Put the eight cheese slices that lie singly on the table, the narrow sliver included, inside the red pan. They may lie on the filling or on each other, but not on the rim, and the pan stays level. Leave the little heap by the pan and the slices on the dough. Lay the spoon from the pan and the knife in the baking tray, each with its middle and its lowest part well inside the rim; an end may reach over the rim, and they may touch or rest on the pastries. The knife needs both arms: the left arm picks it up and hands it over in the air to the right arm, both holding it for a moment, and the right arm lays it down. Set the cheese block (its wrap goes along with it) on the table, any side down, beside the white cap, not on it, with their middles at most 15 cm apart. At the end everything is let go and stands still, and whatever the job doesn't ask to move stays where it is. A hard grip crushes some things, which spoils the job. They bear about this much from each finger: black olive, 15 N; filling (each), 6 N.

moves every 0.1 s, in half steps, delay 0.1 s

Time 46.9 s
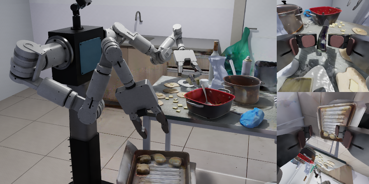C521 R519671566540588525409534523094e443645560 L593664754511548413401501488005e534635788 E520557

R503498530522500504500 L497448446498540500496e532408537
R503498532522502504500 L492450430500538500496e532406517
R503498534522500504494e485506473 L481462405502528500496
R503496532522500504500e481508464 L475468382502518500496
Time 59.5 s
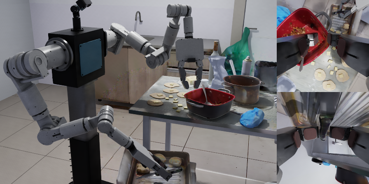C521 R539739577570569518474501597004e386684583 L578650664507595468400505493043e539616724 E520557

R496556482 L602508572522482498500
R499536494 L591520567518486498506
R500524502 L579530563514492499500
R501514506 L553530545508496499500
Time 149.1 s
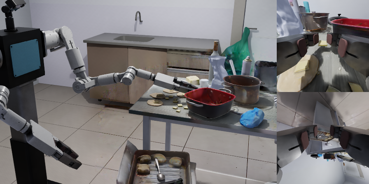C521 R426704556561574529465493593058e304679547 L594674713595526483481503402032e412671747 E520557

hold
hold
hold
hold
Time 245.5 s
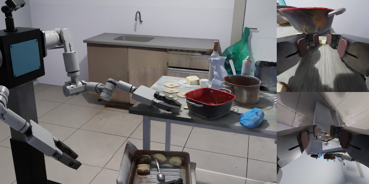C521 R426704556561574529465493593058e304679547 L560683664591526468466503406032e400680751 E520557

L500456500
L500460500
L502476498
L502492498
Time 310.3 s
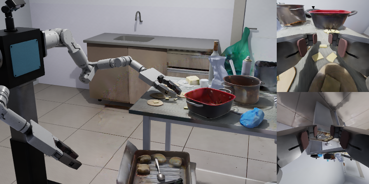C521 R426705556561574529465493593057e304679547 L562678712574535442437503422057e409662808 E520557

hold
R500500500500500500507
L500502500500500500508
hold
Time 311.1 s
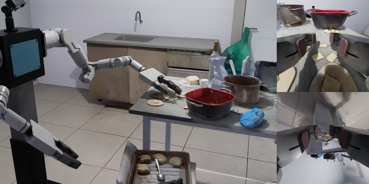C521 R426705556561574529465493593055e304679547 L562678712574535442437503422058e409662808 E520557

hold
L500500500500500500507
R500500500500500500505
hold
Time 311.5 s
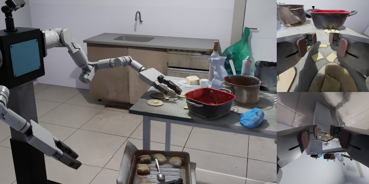C521 R426705556561574529465493593058e304679547 L562678712574535442437503422055e409662808 E520557

L498500500500500500508
hold
hold
L500502500500500500507
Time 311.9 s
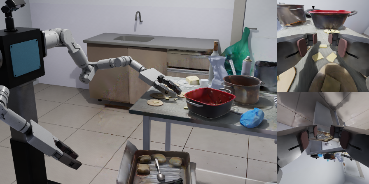C521 R426705556561574529465493593056e304679547 L562678712574535442437503422057e409662808 E520557

hold
L500506498
L498512498500502500505
L498514500498504500500
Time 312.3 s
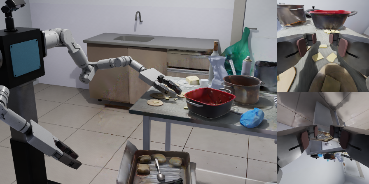C521 R426705556561574529465493593054e304679547 L562678712573535442437503422060e409662809 E520557

R500500500500500500505 L498516500
L500516500
L500516500500502500506
R500500500500500500506 L500516500
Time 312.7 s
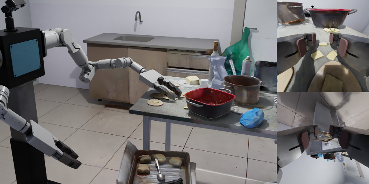C521 R426705556561574529465493593055e304679547 L562681712572535440436502423059e409661810 E520557

L500514502
L500512500500500500508
R500502500500500500506 L500512500
L500508500
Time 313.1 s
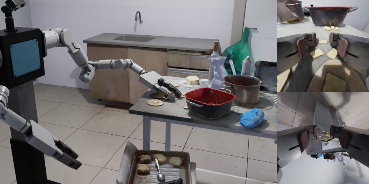C521 R426705556561574529465493593058e304679547 L563684712572534440435503424056e409660811 E520557

L500504502500500500507
R500500500500500500505
hold
hold
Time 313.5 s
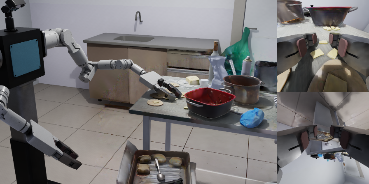C521 R426705556561574529465493593055e304679547 L563684712572534440435503424057e409660811 E520557

R500500500500500500505
hold
hold
hold
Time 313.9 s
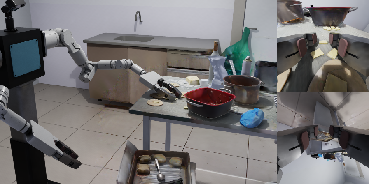C521 R426705556561574529465493593055e304679547 L563684712572534440435503424057e409660811 E520557

hold
hold
hold
R500500500500500500505
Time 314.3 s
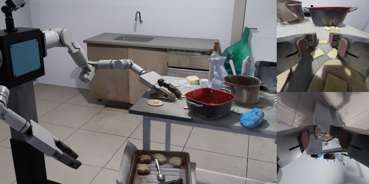C521 R426705556561574529465493593056e304679547 L563684712572534440435503424057e409660811 E520557

hold
hold
R500502500500500500505
hold
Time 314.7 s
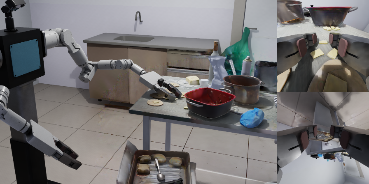C521 R426705556561574529465493593057e304679547 L563684712572534440435503424057e409660811 E520557

hold
R500500500500500500506
hold
hold
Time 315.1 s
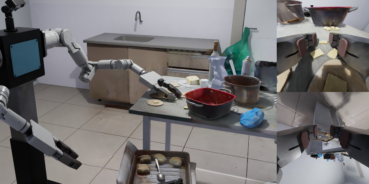C521 R426705556561574529465493593055e304679547 L563684712572534440435503424057e409660811 E520557

R500500500500500500506
hold
hold
R500500500500500500505
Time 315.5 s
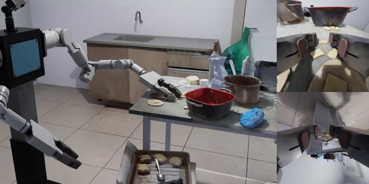C521 R426705556561574529465493593055e304679547 L563684712572534440435503424057e409660811 E520557

hold
hold
hold
hold
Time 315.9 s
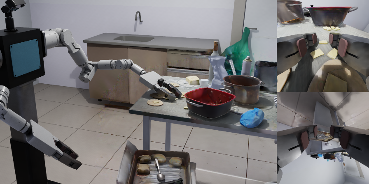C521 R426705556561574529465493593058e304679547 L563684712572534440435503424057e409660811 E520557

hold
hold
hold
hold
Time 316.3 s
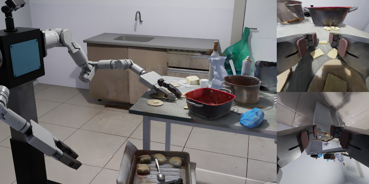C521 R426705556561574529465493593056e304679547 L563684712572534440435503424057e409660811 E520557

hold
hold
hold
hold
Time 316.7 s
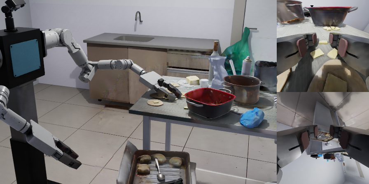C521 R426705556561574529465493593054e304679547 L563684712572534440435503424057e409661811 E520557

hold
hold
hold
R500500500500500500505
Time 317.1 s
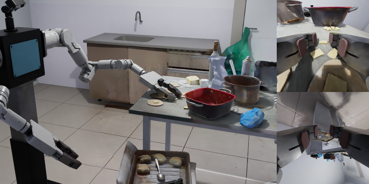C521 R426705556561574529465493593057e304679547 L563684712572534440435503424057e409661811 E520557

hold
hold
R500500500500500500505
hold
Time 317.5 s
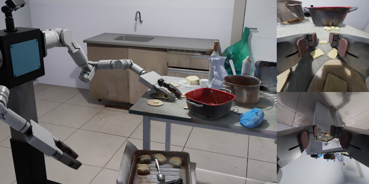C521 R426705556561574529465492593058e304679547 L563684712572534440435503424057e409661811 E520557

hold
R500502500500500500505
hold
hold
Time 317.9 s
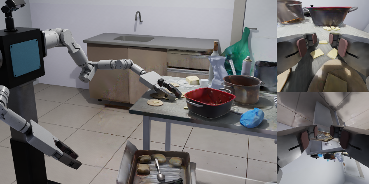C521 R426705556561574529465492593054e304679547 L563684712572534440435503424057e409661811 E520557

R500500500500500500506
hold
hold
R500500500500500500505
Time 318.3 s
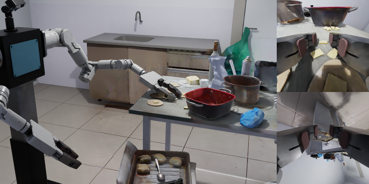C521 R426705556561574529465492593055e304679547 L563684712572534440435503424057e409661811 E520557

hold
hold
hold
hold
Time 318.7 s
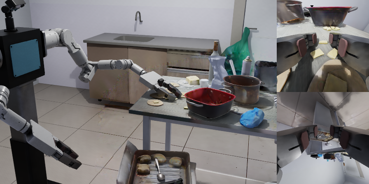C521 R426705556561574529465492593057e304679547 L563684712572534440435503424057e409661811 E520557

hold
hold
hold
hold
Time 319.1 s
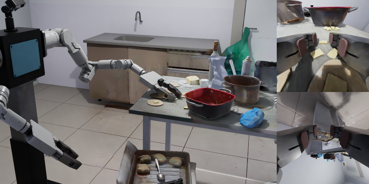C521 R426705556561574529465492593056e304679547 L563684712572534440435503424057e409661811 E520557

hold
R500500500500500500506
hold
hold
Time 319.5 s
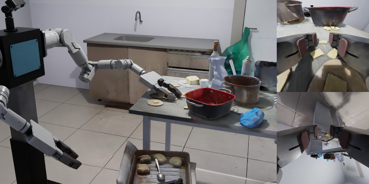C521 R426705556561574529465492593054e304679547 L563684712572534440435503424057e409661811 E520557

R500500500500500500506
hold
hold
R500502500500500500506
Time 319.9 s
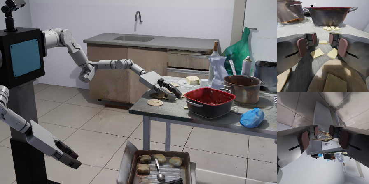C521 R426705556561574529465492593056e304679547 L563684712572534440435503424057e409661811 E520557

hold
hold
R500500500500500500505
hold
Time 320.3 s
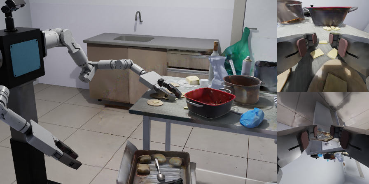C521 R426705556561574529465492593058e304679547 L563684712572534440435503424057e409661811 E520557

hold
L500500500500500500479
L500502500500500500479
L500502500500500500508
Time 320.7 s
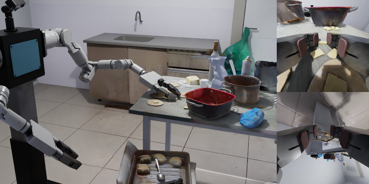C521 R426705556561574529465492593056e304679547 L563684712572534440435503424036e409660811 E520557

hold
hold
hold
hold
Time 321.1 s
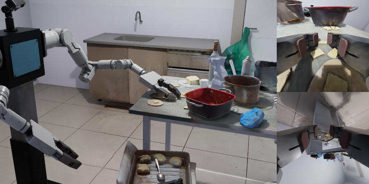C521 R426704556561574529465492593055e304679547 L563684712572534440435503424037e409661811 E520557

hold
hold
hold
R500500498500500500506
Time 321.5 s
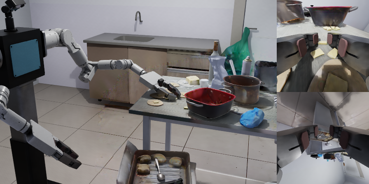C521 R426705556561574529465492593056e304679547 L563684712572534440435503424037e409661811 E520557

hold
hold
R500500500500500500506
hold
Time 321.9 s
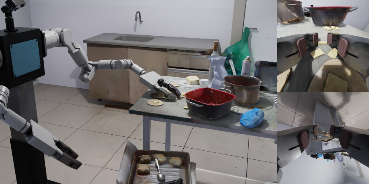C521 R426704556561574529465492593058e304679547 L563684712572534440435503424037e409661811 E520557

hold
R500500500500500500505
hold
hold
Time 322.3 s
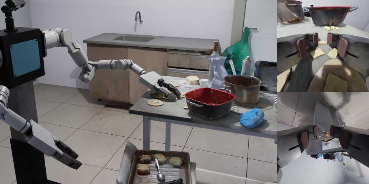C521 R426704556561574529465492593056e304679547 L563684712572534440435503424037e409661811 E520557

hold
hold
hold
hold
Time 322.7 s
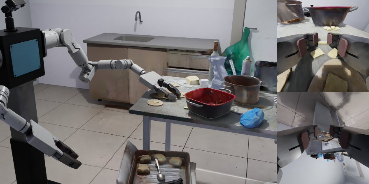C521 R426704556561574529465492593055e304679547 L563684712572534440435503424037e409661811 E520557

hold
hold
hold
hold
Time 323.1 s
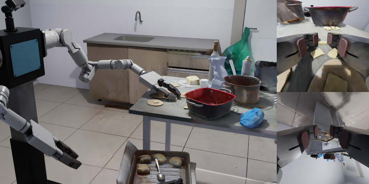C521 R426704556561574529465492593057e304679547 L563684712572534440435503424037e409661811 E520557

hold
hold
hold
hold
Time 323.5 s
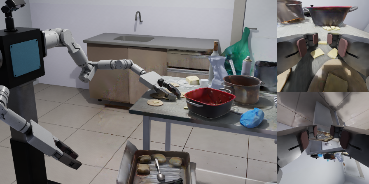C521 R426704556561574529465492593058e304679547 L563684712572534440435503424037e409661811 E520557

hold
R500500500500500500505
hold
hold
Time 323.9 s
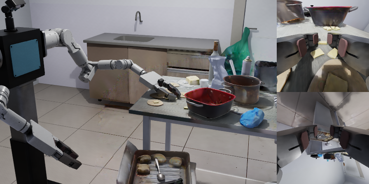C521 R426704556561574529465492593054e304679547 L563684712572534440435503424037e409661811 E520557

R500500500500500500507
hold
hold
R500500500500500500506
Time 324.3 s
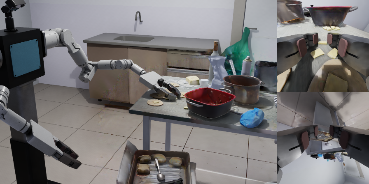C521 R426704556561574529465492593056e304679547 L563684712572534440435503424037e409661811 E520557

hold
hold
hold
L500490498
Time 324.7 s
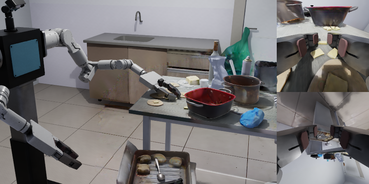C521 R426704556561574529465492593058e304679547 L563684712572534440435503424037e409660811 E520557

L498480498
L500466500
L500456500
L502454500
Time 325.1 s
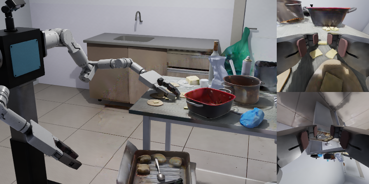C521 R426704556561574529465492593056e304679547 L562681712572535440435502424037e409660811 E520557

L502458500
L502476500
L500490500
hold
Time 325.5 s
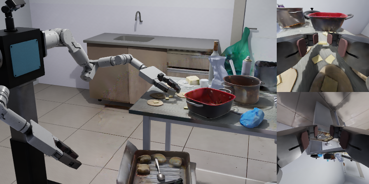C521 R426704556561574529465492593054e304679547 L562675712572535440435502424037e411658812 E520557

hold
hold
hold
hold
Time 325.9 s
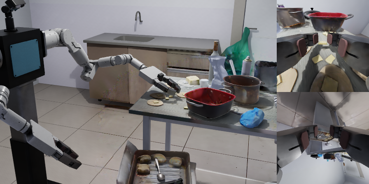C521 R426704556561574529465492593057e304679547 L562674712572535440435502424037e411658812 E520557

hold
hold
R500500500500500500505
hold
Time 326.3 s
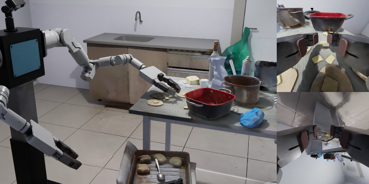C521 R426704556561574529465492593058e304679547 L562674712572535440435502424037e411658812 E520557

hold
R500502500500500500506
hold
hold
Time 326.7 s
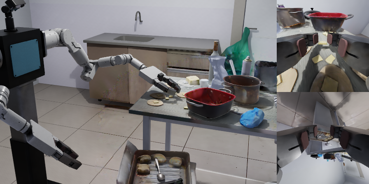C521 R426704556561574529465492593055e304679547 L562674712572535440435502424037e411658812 E520557

R500500500500500500505
hold
hold
R500500500500500500505
